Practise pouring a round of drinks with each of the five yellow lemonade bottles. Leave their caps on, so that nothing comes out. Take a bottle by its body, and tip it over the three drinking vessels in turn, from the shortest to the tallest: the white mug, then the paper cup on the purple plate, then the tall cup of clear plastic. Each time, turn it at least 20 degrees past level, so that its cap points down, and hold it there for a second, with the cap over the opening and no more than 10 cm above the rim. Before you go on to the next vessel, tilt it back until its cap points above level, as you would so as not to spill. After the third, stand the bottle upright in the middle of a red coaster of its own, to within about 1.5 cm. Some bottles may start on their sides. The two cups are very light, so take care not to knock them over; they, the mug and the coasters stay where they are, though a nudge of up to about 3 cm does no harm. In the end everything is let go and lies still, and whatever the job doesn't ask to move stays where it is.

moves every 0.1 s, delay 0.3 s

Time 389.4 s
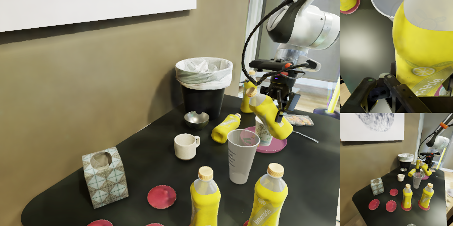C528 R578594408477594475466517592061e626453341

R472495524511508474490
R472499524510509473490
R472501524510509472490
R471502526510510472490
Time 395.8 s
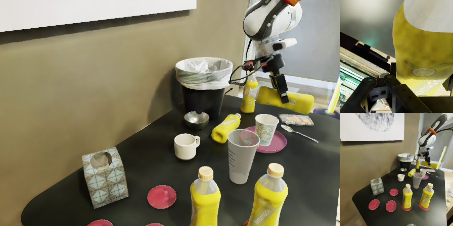C528 R601588427530589464527528592061e615462356

R524498497493508494490
R519499498492506490490
R515500500492504487490
R514502502492503484490
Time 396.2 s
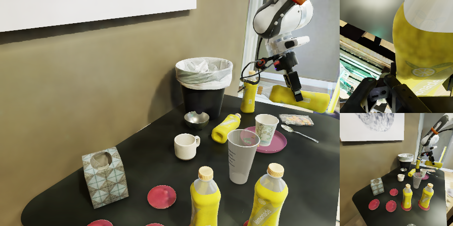C528 R613586425529585456536533587061e617462357

R512502504493502483490
R511501504494502483490
R507501505496502486490
R505500505494503482490
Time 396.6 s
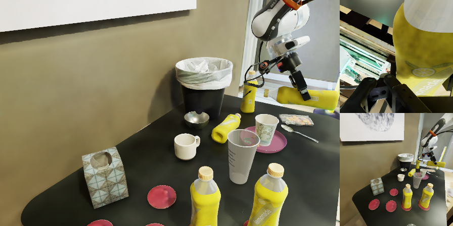C528 R618585424536578448541536584061e615465361

R505499505492503478490
R501499507490502474490
R497502510490501473490
R495505510493501479490
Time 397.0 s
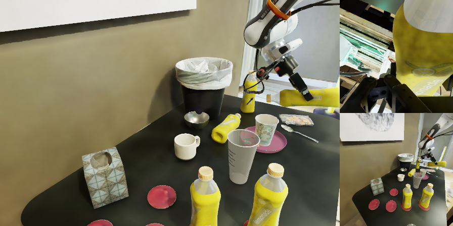C528 R621585424547568443546536581061e609471367

R496506510497501486490
R498504508500502492490
R501499506501502496490
R501496503502502497490
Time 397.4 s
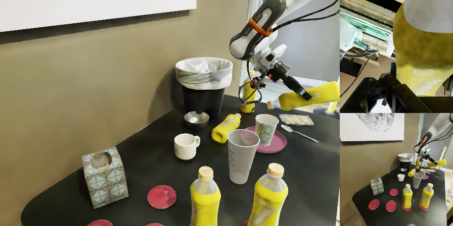C528 R621585424560550437553534578061e602481373

R500496502502502498490
hold
hold
R500502498
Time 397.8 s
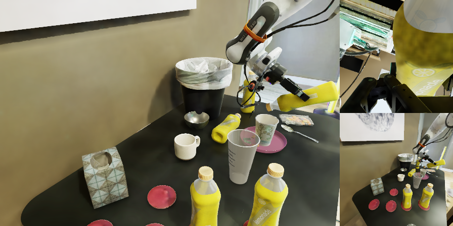C528 R621585426562547437555532577061e600485375

R500502498
R500502498
R500502498
R500502498
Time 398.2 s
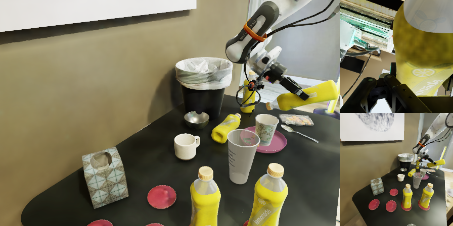C528 R621585427561547437556530577061e600485375

R500502498
R500501498
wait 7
R502498498504500508490
R504495496507500515490
R503493492510500522490
R501489486511500527490
R495488480512501530490
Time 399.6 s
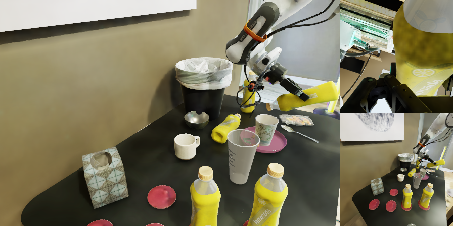C528 R621586426561549438555530578061e601484374

R490488476512500530490
R483490472512500530490
R478492470513500530490
R472490466507497528490
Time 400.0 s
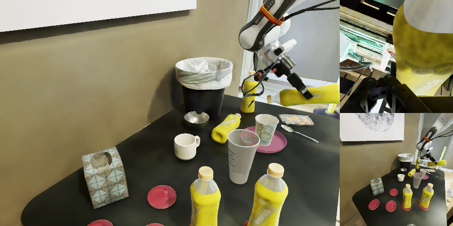C528 R622584426549566444549532581061e609472367

R469487462502494525490
R469486464499493521490
R467486465496491518490
R467487466494489516490
